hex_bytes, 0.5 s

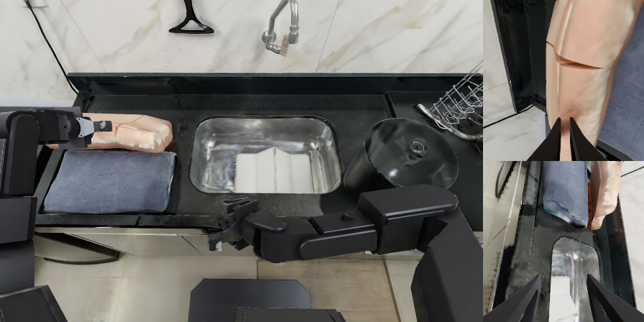R -49 597 176, -66 56 51, -2 -69 73, 50. L -431 562 407, -3 82 57, 4 57 -82, 9. Camera 931, -1 88 47, 100 1 0

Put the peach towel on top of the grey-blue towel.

8008008008008008007F1830B2163E882858824FFF
